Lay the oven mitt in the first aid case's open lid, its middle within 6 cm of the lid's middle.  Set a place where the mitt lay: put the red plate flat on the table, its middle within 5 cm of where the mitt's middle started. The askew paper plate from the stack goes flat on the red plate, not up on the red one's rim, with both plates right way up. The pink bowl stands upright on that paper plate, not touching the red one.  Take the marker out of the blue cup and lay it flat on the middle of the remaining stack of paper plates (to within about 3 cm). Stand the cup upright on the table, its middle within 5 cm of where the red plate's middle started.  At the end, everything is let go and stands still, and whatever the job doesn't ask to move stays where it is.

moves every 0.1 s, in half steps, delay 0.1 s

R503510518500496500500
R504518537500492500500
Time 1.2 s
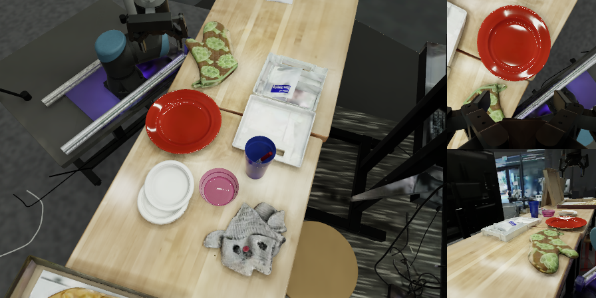C562 R459650405499600503401499489085

R508538576500482500500
R513556611500474500500
R518572643499466498494
R519584664499462498494
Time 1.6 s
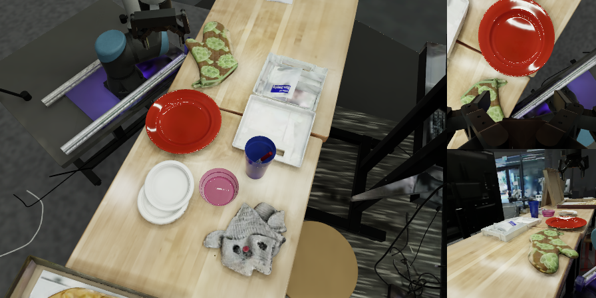C562 R460654412499600503401499483085

R521592679499458498491
R521596685499458498490
R521598690500456500492
R519598690500456500494
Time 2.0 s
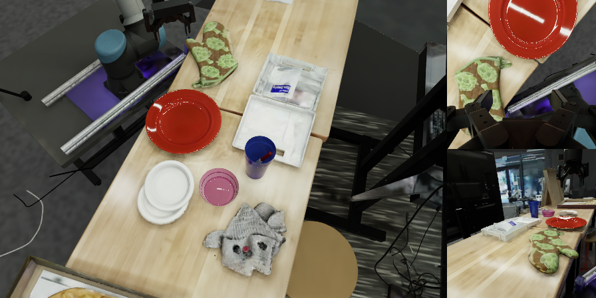C562 R463664433499600502406500467078

R519598692498456501493
R518598693497456499495
R517600691497456499494
R517600691499456498494
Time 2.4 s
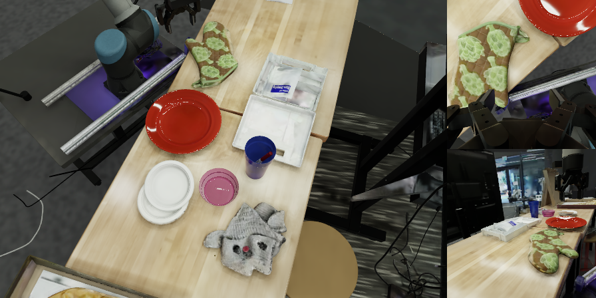C562 R466675456500600501413500450073

R514610673500460500495
R511618655500466500500
R506612614500474500500
R502604577500484500500
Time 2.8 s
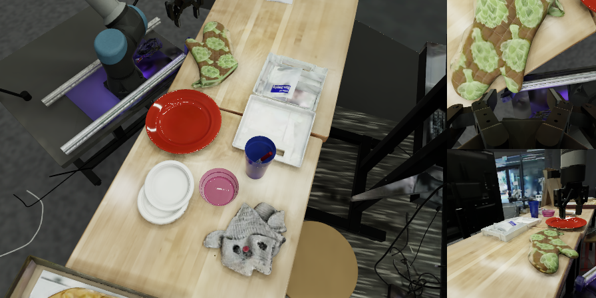C562 R468687476500600500423500436068

R499576546501490502500
R497550525
R496530512
R496518506
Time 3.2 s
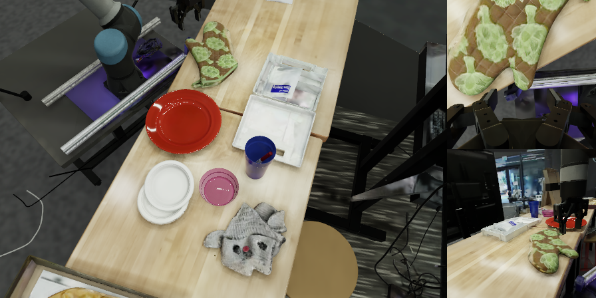C562 R469696483501600500427501432067

R497512503
R497508503
R496506501
R496504501
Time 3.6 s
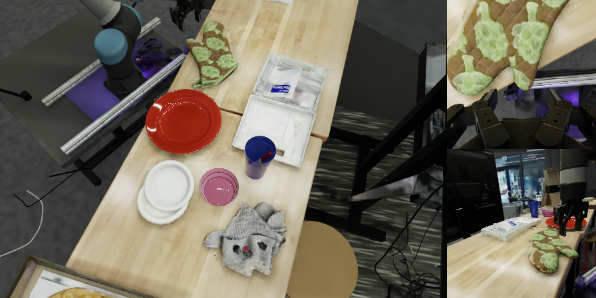C562 R469698484500600500427500432067

hold
hold
hold
hold
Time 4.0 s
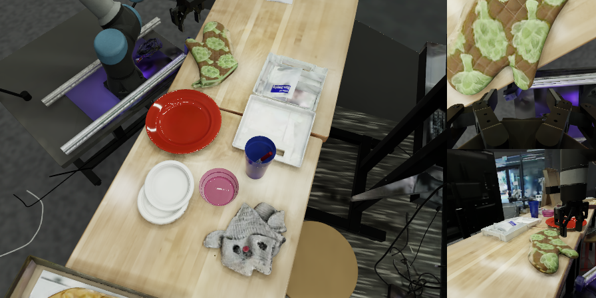C562 R468698484500600501427500432067

hold
R500516500
R499532498
R499566498499498498500
R499592496
R499602496
R499604496
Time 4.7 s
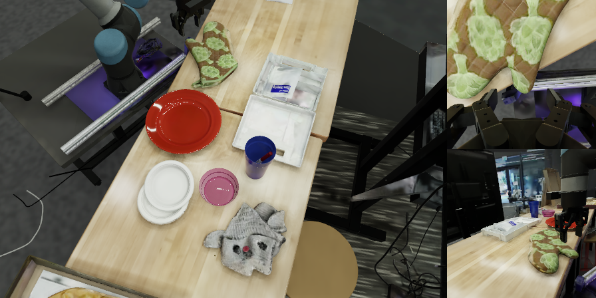C562 R468705484500600501427500431067

R499590496
R499576498
R501552497
R501534497
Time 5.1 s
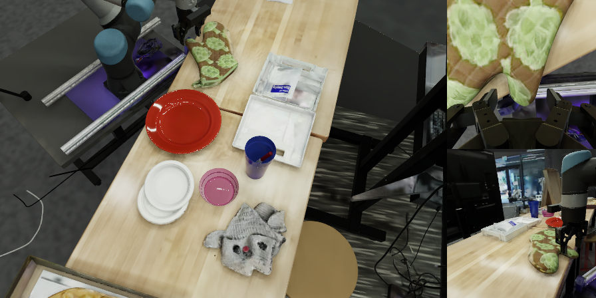C562 R468716484500600500427501431067

R501518497
R501510497
R501504497498498501460
R501504497498500501460
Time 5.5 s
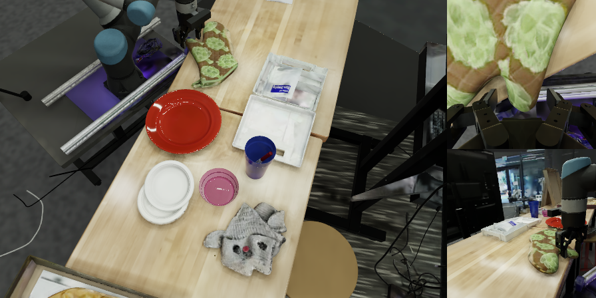C562 R468719484500600500428500431067

R501502497498500501460
hold
R502500499500500500460
R500500500500500500460
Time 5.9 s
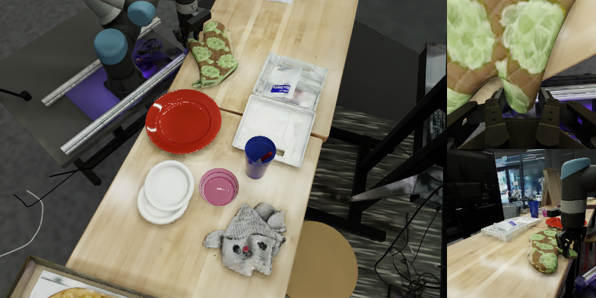C562 R468719483500600500428500431044

R500500500500500500460
R500500500500500500460
R501476502
R501452502
R525412492503510501490
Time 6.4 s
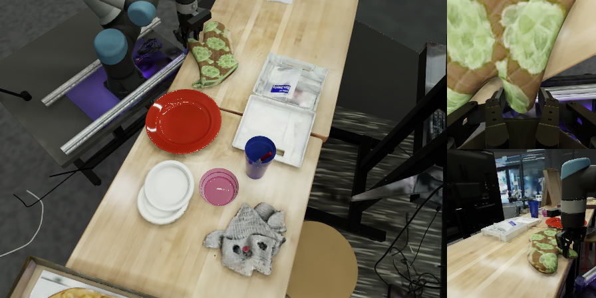C562 R468719483500600500428500431044

R552378484503522501490
R595368467503540501490
R632368453503558501490
R659382434503572503490
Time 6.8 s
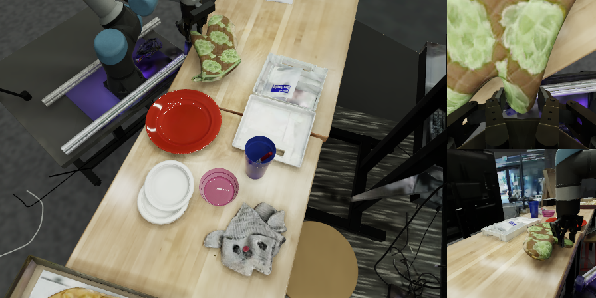C562 R473707482499600500422500437044

R676396416503582503490
R682416399505590502490
R685430385505594502490
R681446371505598502490
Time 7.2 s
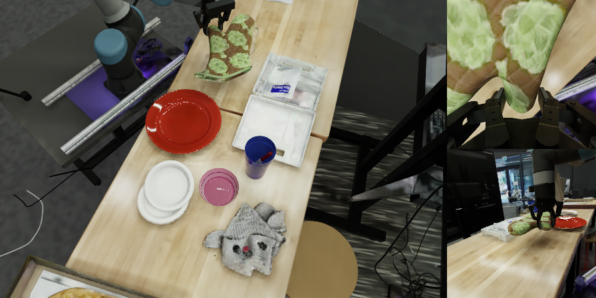C562 R493695472498600502406499465044

R680456361506600504490
R676468352506602504490
R672474347506602504490
R670480341506602504490
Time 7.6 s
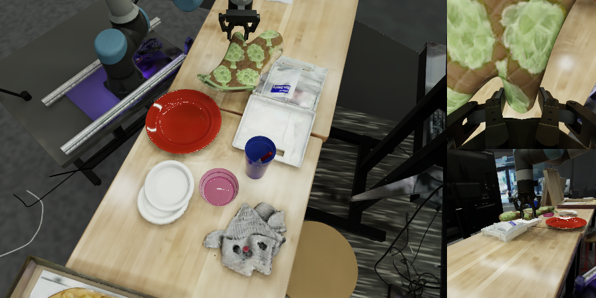C562 R515689456498600505400498506044

R666482338506602504490
R663488335506602504490
R659490330505602502490
R651498325503602503490
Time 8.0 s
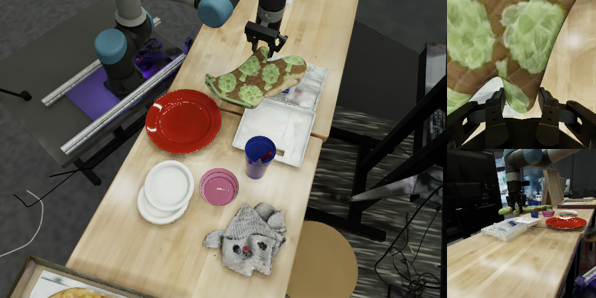C562 R535688437499600508412495547044

R644502319503602503490
R630512312504600505490
R621518304506600504490
R601542312505590502490
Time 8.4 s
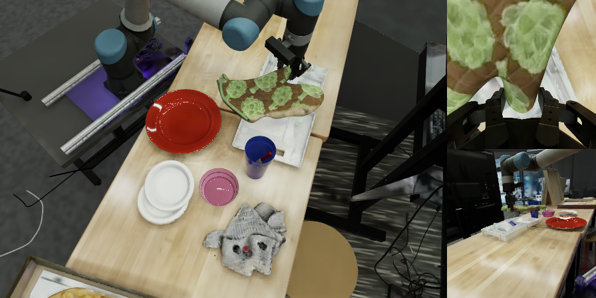C562 R553688416501600509439493579044

R581564322505580502490
R554576363503558501490
R530580400503538501490
R515560438502522499490
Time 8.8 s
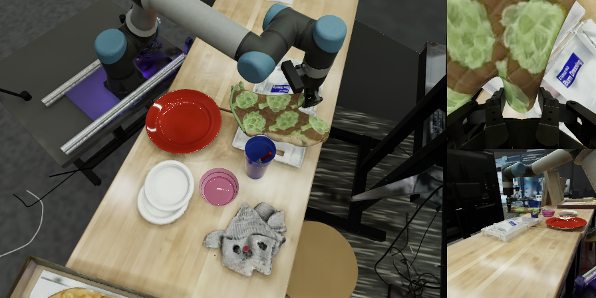C562 R563695395503599510469491594044

R508538465500512500490
R504520483
R502508493
R500504496
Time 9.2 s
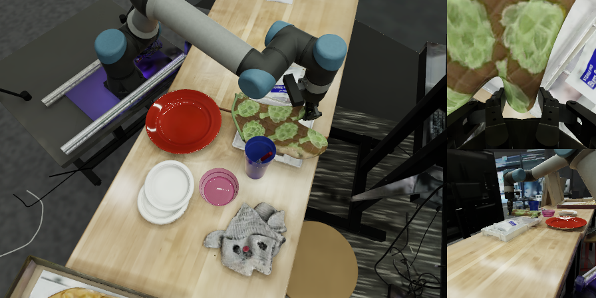C562 R565701389503599510475491596044

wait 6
R501510502
R500520504
R500532506500498500490
R500542506
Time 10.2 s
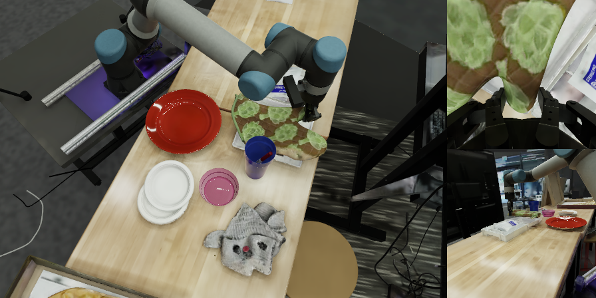C562 R565703389503599510476491597044

R500544506
R501544508
R501532508
R502522506
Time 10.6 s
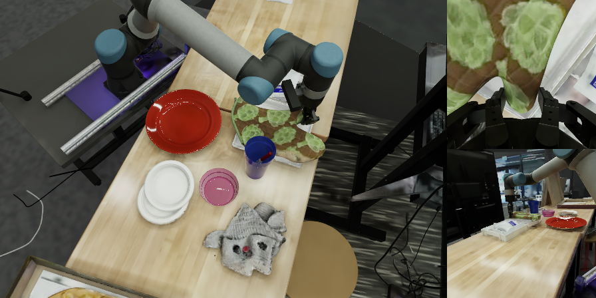C562 R564707389503599510476491597044

R502514506
R501508504
R501504504500498500517
R501504504500498500517
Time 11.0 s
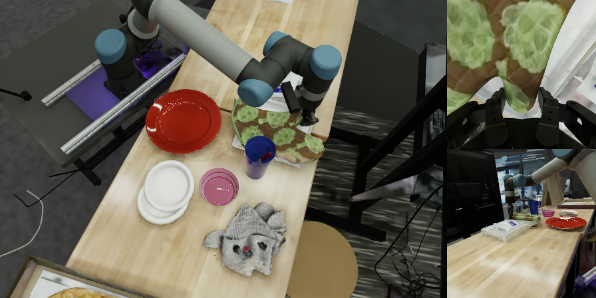C562 R565709389503599510475491597044

R501502504500498500517
R501502504500498500517
R501500502500498500517
R500500500500500500505
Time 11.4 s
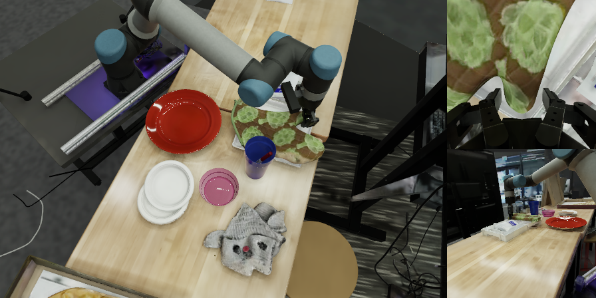C562 R565710390503599510475491596058

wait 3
R500476500
R500454500
R476416494506504498500
R455384490509510496500
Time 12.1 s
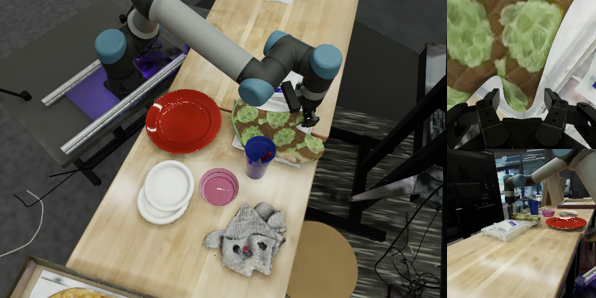C562 R565708390503599510475491596061

R404384480519520495496
R362394470529530491500
R326416463534538489493
R306436460541542488490
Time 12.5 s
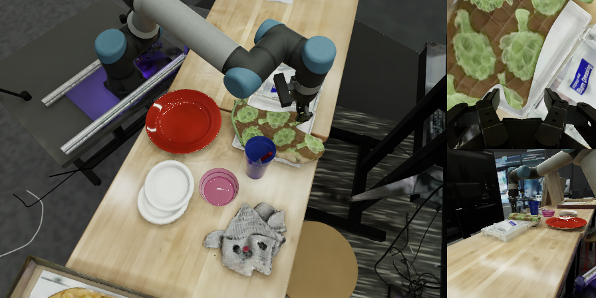C562 R555696388505598517481484597060

R293454459542546488492
R288466458544546487494
R284474458544548487492
R284482458544548487495
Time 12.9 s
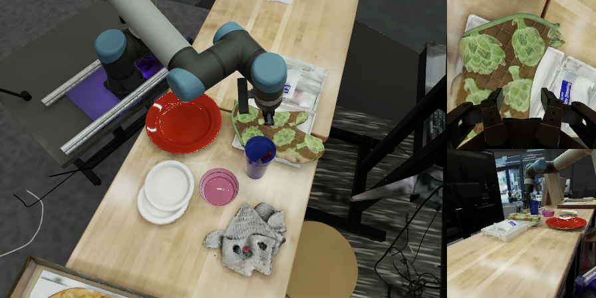C562 R531691383514593532498468595052

R284486458544548487494
R284490458544548487494
R284492458544548487492
R284494458544548487494
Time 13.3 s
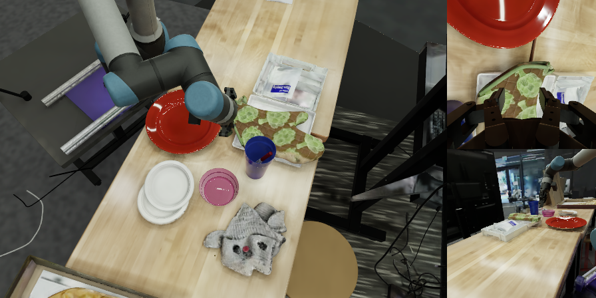C562 R505689377527585545514450586047

R284498458546548486492
R286502457546548486494
R286508457546548486493
R286512459544548487494
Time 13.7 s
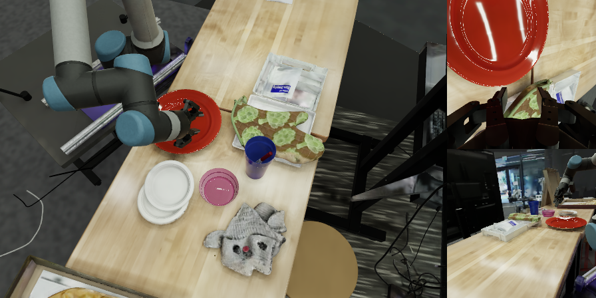C562 R478690371540574554527434570040

R288522458544548487493
R288532458544548487494
R310558465541544488493
R331582474539540489495
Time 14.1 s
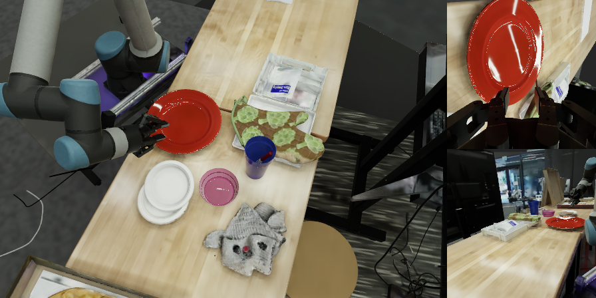C562 R453692366555561557535421550035

R383588488529530493500
R429588500519520495500
R464564506512512497500
R483542507506506498500
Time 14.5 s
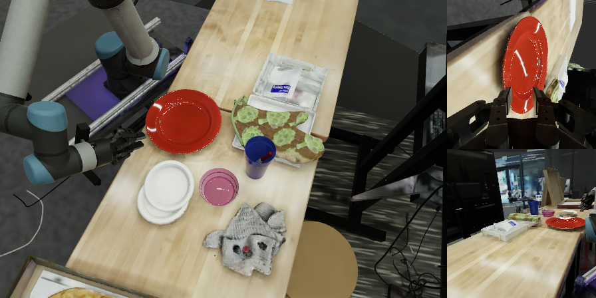C562 R437702364565551556538414534030

R493524505
R496512501
R498506501
hold
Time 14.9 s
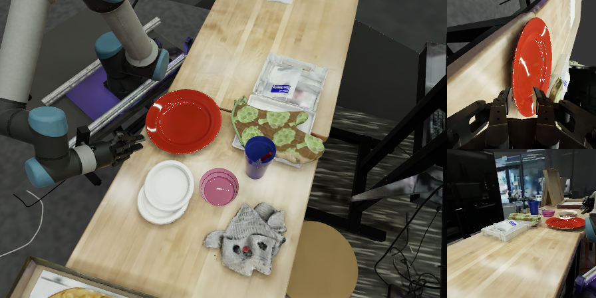C562 R436706364566550556538413532030

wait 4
R505514507
R512528515
R520544524
R528556532
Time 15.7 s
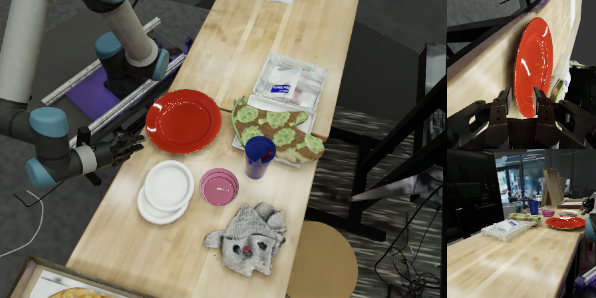C562 R436708365566550556538413532030

R534548536
R538536537
R540522536
R540512536
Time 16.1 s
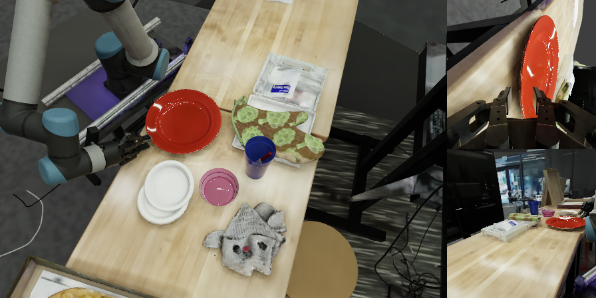C562 R440714369567549556538413532030

R539504534
R538500532
R528498523
R519498516
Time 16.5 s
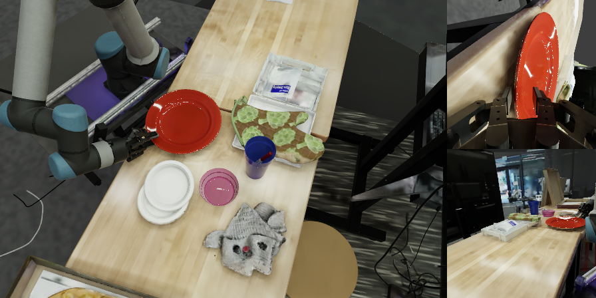C562 R444715373567549556538413532030

R512498508
R506498504
R505498502498500501470
R503498503498500501470
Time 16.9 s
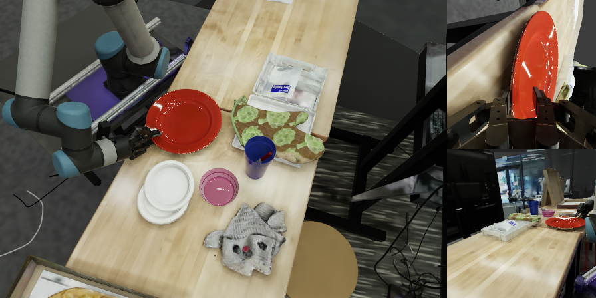C562 R446715374567549556538413532030

R503498501498500501470
hold
R500500500500500500479
R500500500500500500492
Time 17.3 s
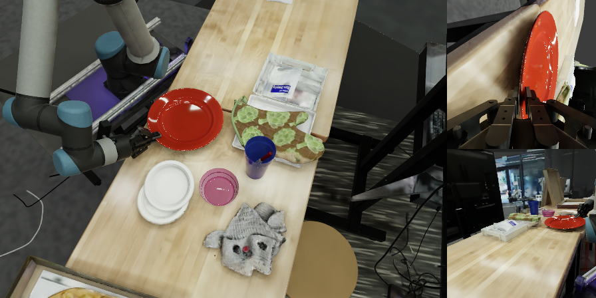C562 R446715374566550556538413532008

R500500500500500500492
R500500500500500500492
R500480500
R500458500
R502414506
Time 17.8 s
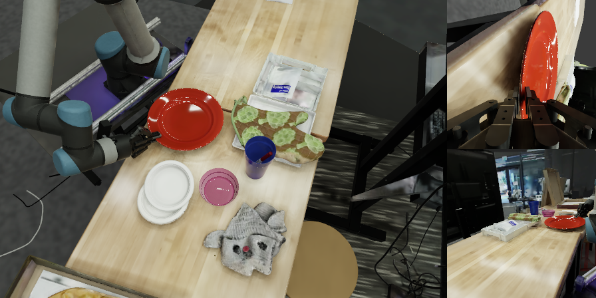C562 R446714374566550556538413532008

R504374511
R509342529500496500493
R516320545500496500494
R522310562500494500494
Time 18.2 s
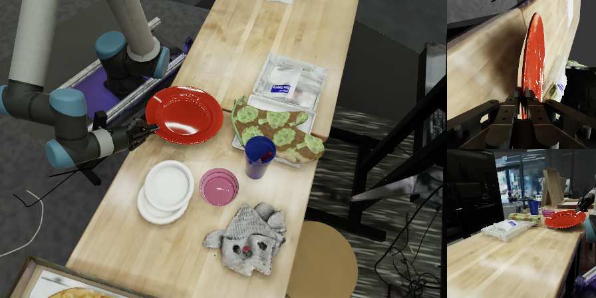C562 R447702376566550556538413532006

R527304573500494500494
R535312594500494500494
R540322609500492500494
R551350635500490500494
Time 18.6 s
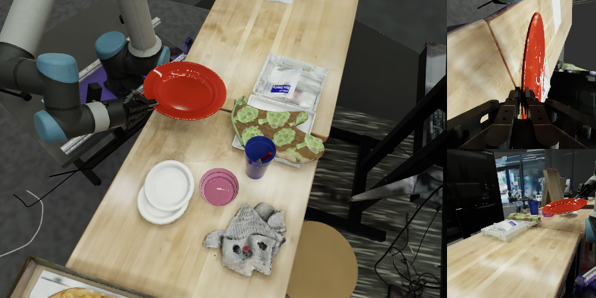C562 R450679384565550558537413533006

R559374655500490500494
R564414675500488500494
R568446686500488500494
R570492690500488500494
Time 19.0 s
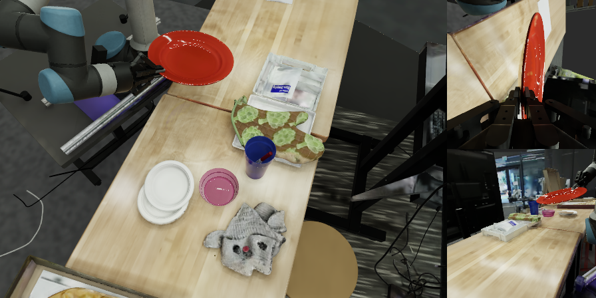C562 R457663402562550560536413535006

R570528690500488500494
R564574675500488500494
R559608662502488499494
R550640639502490499494
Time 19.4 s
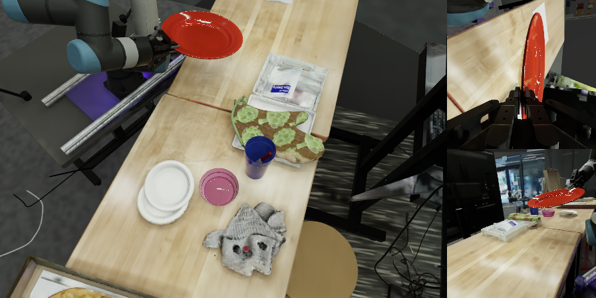C562 R465665424559550563534414537006

R544662623502492499494
R538670601500494500494
R532672586
R523648564500496500494
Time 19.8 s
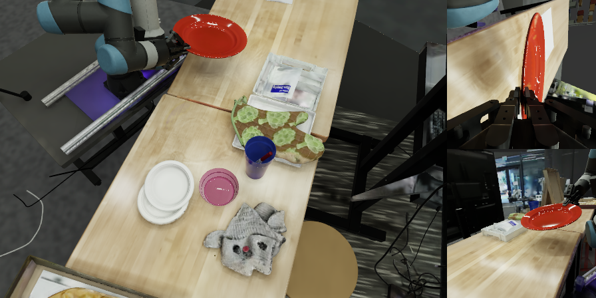C562 R471684440557550566533413538006

R515622544
R508582527
R506550515
R503526507
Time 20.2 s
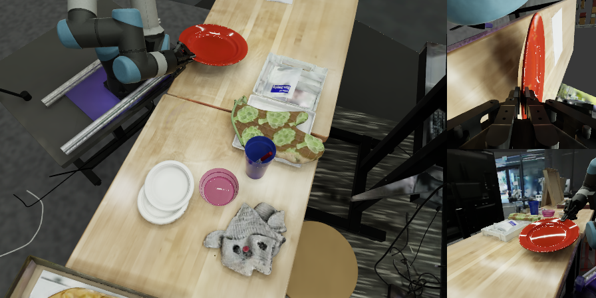C562 R473699446556550566532414539006

R501512504
R501506502
hold
hold
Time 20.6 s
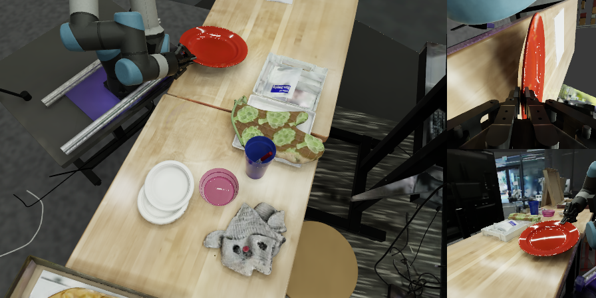C562 R473701447555550566532414539006

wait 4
R500512500
R500524500
R500538500
R500548500
R500554500
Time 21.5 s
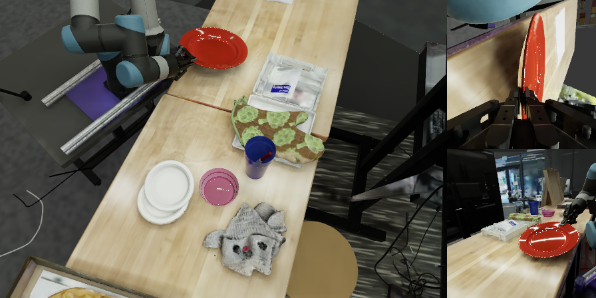C562 R473704447556550567532413538006

R500556500
R500554500
R500552500
R500538500
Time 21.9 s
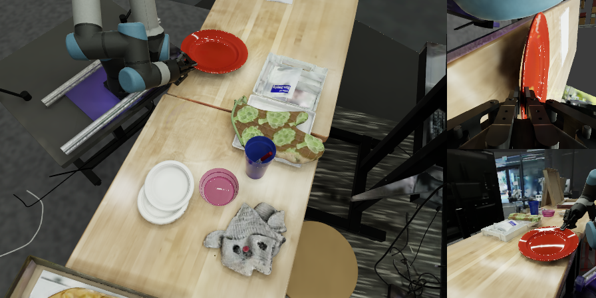C562 R473710447556550567532413538007

R498526501
R498516501
R497508499
R497506499500500500523
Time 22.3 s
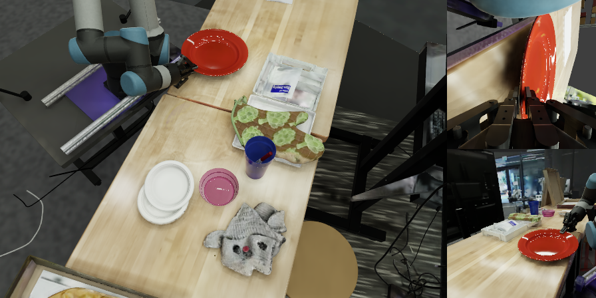C562 R473714447556550567532413538008

R499504498500500500523
R499504498498500501523
R499502498498500501523
R500500500498500501518
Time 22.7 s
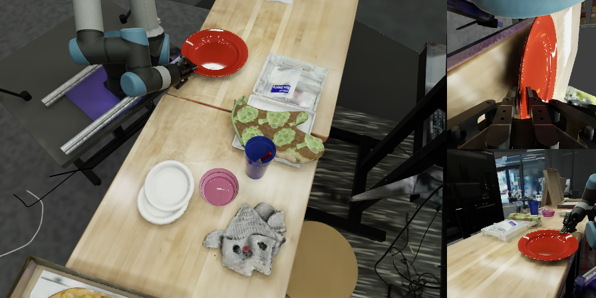C562 R473714447556550566532413538020

hold
hold
hold
hold
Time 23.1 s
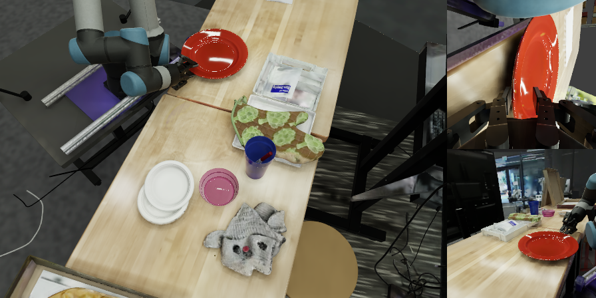C562 R473715446556550566532414539031

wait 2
R488496485
R475494469
R462462453
R453430439
R462412408478498515500
